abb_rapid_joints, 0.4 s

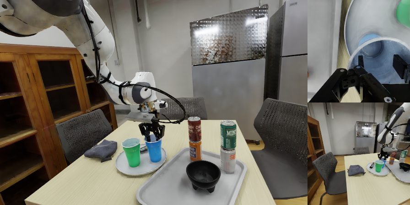R joints 1 36 -11 -108 9 144 -2, 625 -102 100, 0 -1 -100, 25 97 -1, 51. Camera -18 -347 464, 92 31 -23, 29 -95 -12
MoveAbsJ [1.5,36.3,-11.1,-107.9,9.4,143.8,-2.5], vmax, fine, tool0;
g_MoveTo 51.2;

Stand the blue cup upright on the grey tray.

MoveAbsJ [1.7,33.8,-11.6,-108.9,8.8,142.3,-2.3], vmax, fine, tool0;
